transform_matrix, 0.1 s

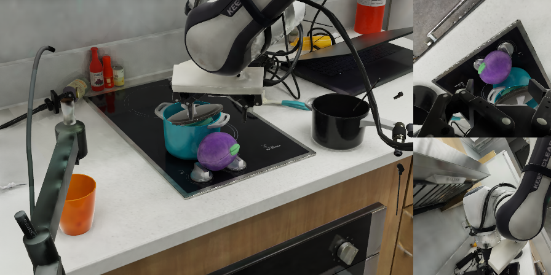R 629 181 121, 28 -9 -96, 31 95 1, 88. Camera -276 404 599, 85 -19 -48, -22 -98 0
matrix: -0.908 0.310 0.281 0.629 0.298 0.951 -0.086 0.181 -0.294 0.006 -0.956 0.121; gripper: 0.088

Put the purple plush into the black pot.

matrix: -0.908 0.310 0.282 0.631 0.297 0.951 -0.087 0.180 -0.295 0.005 -0.956 0.111
